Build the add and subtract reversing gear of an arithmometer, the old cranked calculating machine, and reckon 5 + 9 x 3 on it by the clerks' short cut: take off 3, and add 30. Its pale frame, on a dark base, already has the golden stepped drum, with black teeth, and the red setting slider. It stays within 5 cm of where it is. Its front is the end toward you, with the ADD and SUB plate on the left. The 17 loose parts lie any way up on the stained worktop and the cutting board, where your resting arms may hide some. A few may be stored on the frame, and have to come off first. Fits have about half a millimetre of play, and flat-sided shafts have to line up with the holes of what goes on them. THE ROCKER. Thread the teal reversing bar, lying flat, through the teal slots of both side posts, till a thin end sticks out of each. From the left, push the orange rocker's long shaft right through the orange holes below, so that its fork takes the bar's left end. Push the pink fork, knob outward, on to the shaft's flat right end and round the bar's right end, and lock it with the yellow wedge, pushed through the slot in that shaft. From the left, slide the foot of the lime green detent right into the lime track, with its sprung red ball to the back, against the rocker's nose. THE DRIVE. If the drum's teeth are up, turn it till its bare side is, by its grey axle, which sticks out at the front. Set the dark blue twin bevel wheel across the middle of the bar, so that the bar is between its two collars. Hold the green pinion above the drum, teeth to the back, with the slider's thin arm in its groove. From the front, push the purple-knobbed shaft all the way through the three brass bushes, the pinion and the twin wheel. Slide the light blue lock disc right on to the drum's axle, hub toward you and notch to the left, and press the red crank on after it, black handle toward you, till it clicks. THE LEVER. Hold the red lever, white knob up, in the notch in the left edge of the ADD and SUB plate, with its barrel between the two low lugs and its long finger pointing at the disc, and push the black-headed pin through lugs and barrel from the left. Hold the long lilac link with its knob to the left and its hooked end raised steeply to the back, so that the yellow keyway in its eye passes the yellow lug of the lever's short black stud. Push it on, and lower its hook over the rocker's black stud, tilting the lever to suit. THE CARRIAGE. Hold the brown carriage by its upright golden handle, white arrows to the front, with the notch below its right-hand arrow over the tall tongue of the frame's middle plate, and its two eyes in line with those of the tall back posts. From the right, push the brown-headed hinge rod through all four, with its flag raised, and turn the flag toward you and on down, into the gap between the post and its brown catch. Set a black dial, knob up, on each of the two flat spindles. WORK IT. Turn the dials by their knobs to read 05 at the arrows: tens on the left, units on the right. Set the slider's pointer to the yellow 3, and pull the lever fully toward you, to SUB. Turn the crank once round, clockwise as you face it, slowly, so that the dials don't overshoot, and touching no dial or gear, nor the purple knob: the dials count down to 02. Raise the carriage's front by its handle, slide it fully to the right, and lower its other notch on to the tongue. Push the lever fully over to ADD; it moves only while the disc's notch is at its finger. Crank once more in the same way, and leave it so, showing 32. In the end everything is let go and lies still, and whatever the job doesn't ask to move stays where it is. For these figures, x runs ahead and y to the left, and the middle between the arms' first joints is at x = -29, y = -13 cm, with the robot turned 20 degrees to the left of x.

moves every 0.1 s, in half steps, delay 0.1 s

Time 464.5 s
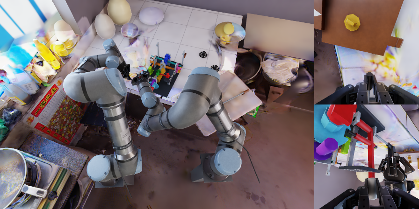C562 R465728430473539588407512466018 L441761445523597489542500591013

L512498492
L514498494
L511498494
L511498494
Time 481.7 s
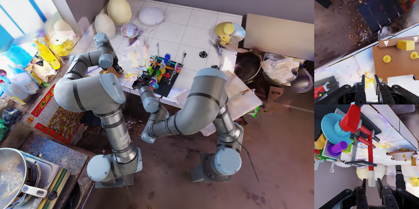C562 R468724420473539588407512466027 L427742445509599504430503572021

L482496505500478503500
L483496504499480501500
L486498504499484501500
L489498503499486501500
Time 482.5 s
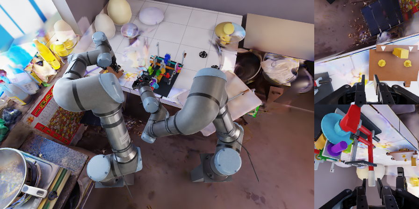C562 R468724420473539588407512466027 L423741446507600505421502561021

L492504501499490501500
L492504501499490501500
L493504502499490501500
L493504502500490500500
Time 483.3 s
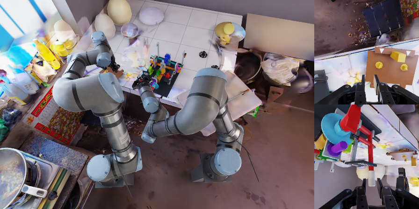C562 R468724420473539588407512466027 L421740446505600505416501554021

L493504502499492501500
L496504502499494501500
L497504500
L497504500
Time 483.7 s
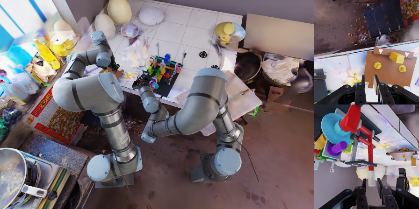C562 R468724420473539588407512466027 L420740446504600505414501552021

L500504500
L500504500
hold
L489502503500488500500
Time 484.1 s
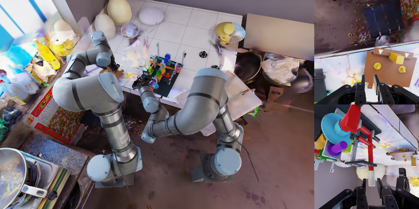C562 R468724420473539588407512466027 L420741446504600505414501551021

L476500506500476503500
L471498506500468503500
L462496509502462504500
L458496511502458504500
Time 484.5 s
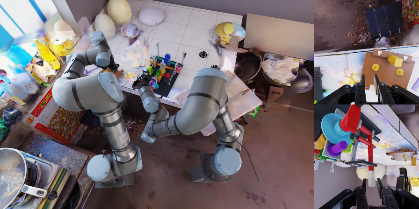C562 R468724420473539588407512466027 L418741447503600505410501544021

L460496512502458504500
L457496513502456504500
L456498514502456504500
L457498513502458504500
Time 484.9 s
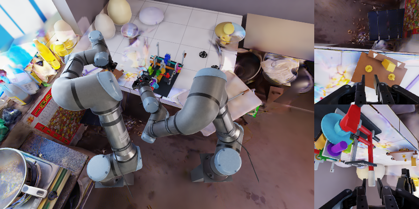C562 R468724420473539588407512466027 L413741448501600506404499528021

L454500513502456504500
L454500513502456504500
L454502513502456504500
L454502513504456504500
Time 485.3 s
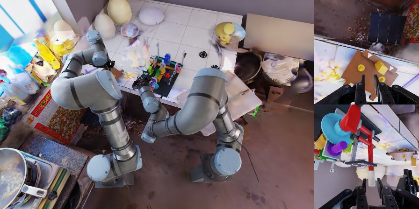C562 R468724420473539588407512466027 L407741450498600506400497510021

L453504514504456504500
L453504514504458504500
L453506514504458504500
L453506514504458504500
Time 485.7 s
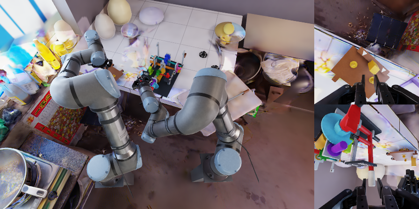C562 R468724420473539588407512466027 L402741451495600507400495491021

L453506514504458504500
L462504512503466503500
L462506512504468504500
L462506512506468502500
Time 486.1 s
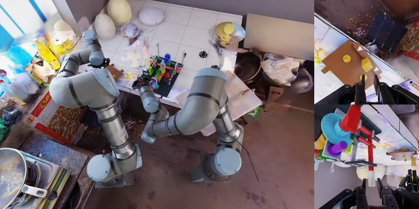C562 R468724420473539588407512466027 L397742453492599507403494475021

L460508512506464502500
L464506511506470502500
L462508512506468502500
L462508512506468502500
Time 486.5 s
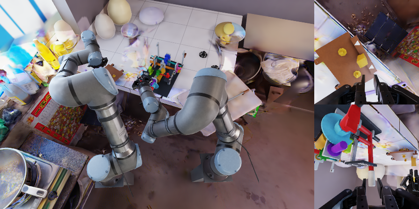C562 R468724420473539588407512466027 L392743454490599508408494461021

L458510514506466502500
L464508511506470502500
L462508512506468502500
L460508512506468502500
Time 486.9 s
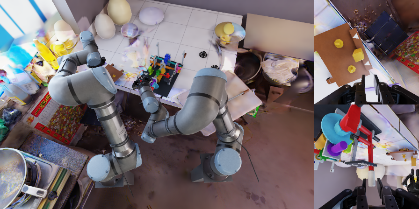C562 R468724420473539588407512466027 L388744455488599508413494451021

L458510514506464502500
L462508512504470504500
L462510512504468504500
L460510512506468502500
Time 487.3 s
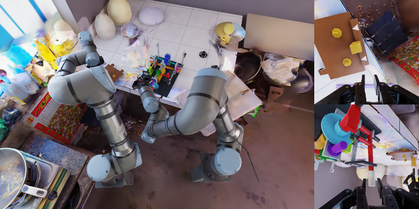C562 R468724420473539588407512466027 L383746457486599509422494438021

L458510514506464502500
L464508511506470502500
L462508512506468502500
L460508512506468502500
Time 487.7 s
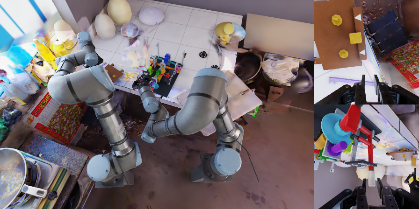C562 R468724420473539588407512466027 L378747458483598509431495428021

L458510514507466504500
L462508512506470502500
L462510512506468502500
L462510512506468502500
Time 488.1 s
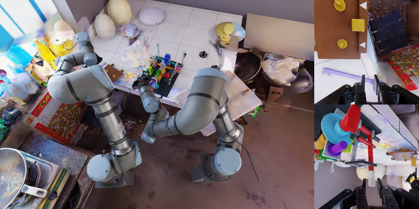C562 R468724420473539588407512466027 L374748460481598508442496419021

L461510511506468502500
L464508511504470504500
L464508511504470504500
L467506510504472504500
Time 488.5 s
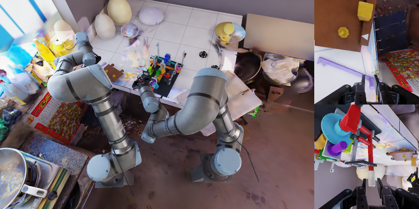C562 R468724420473539588407512466027 L369750461479597508453497412021

L469506510504474501500
L474506509504478501500
L475506507504480501500
L478506507503482503500
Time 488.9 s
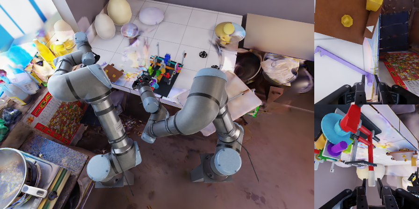C562 R468724420473539588407512466027 L365751462477597507463498407021

L482504505503484503500
L482504505503486503500
L485502505501488501500
L485502505501488501500
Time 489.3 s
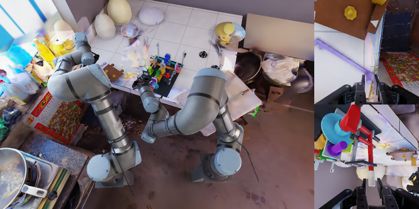C562 R468724420473539588407512466027 L363751463476597506470499405021

L486502504503490500500
L487502502503490500500
L489502503503490500500
L489502503501492501500
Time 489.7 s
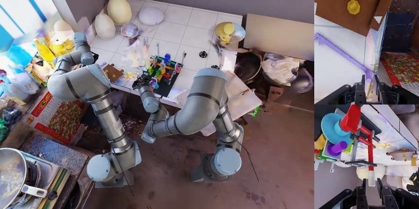C562 R468724420473539588407512466027 L361752463475597506474499403021

L490500505501492501500
L492500503501494501500
L492500503501494501500
L493502502501494501500
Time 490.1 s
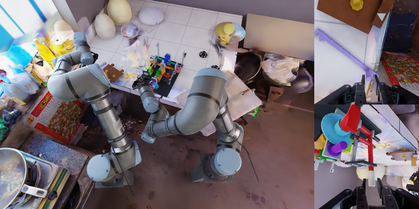C562 R468724420473539588407512466027 L360752464475597506477500403021

L493502502501494501500
L492502503501494501500
L492500503501494501500
L492500503500494500500
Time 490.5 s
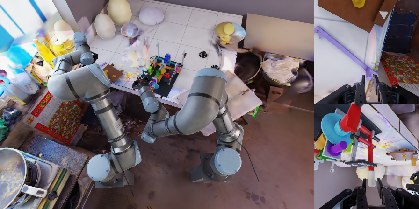C562 R468724420473539588407512466027 L359753464474596506480500402021

L492500503500494500500
L493500502500494500500
L494500500
L497500500
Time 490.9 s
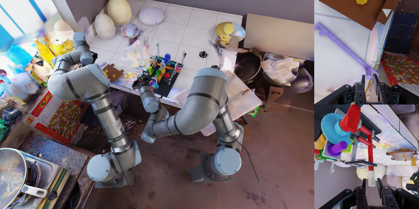C562 R468724420473539588407512466027 L359753464474596505482500402021

hold
hold
hold
L496510502501500499515
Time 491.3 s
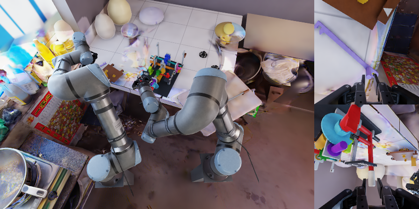C562 R468724420473539588407512466027 L358753464474596505484500401021

L493522502501500499515
L490532502501500499515
L489540503500500500515
L489544501
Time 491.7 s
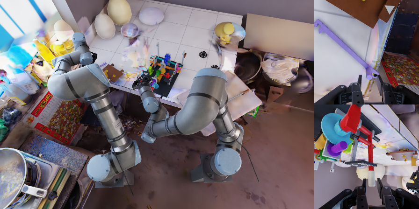C562 R468724420473539588407512466027 L357754465474596505484501401035

L489544501
L490540499
L492536501
L492534501
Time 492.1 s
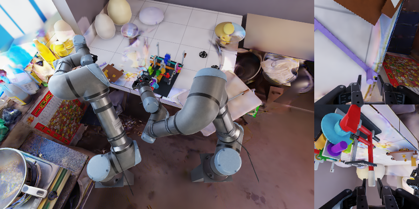C562 R468724420473539588407512466027 L356759465474596505484501401036

L494528500
L496522499
L497514500
L499508499499500499464
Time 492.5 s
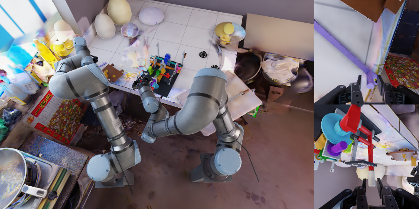C562 R468724420473539588407512466027 L355763465474596505484501401036

L500506500499500499464
L500504500499500499464
hold
L500500500500502500479
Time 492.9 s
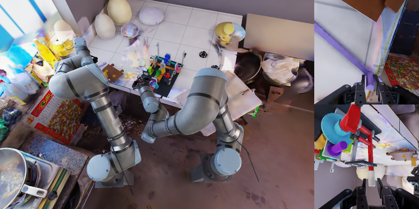C562 R468724420473539588407512466027 L355763465474596504484500401019

L501500499500502500485
L501500499500502500485
L501500499500500500485
hold
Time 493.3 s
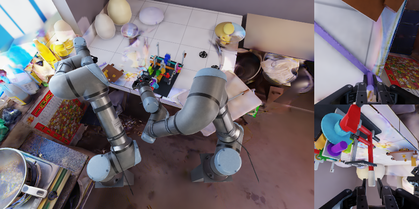C562 R468724420473539588407512466027 L355764465474596505483500401015

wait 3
L501488499
L501476499
L501470499
L500458500
L499450501
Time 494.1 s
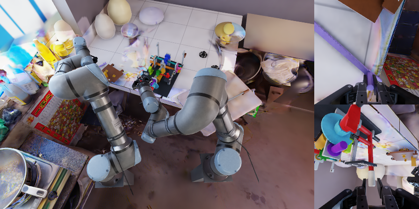C562 R468724420473539588407512466027 L355762465474597504484500401015

L499454501
L499462501
L500474503
L500482503
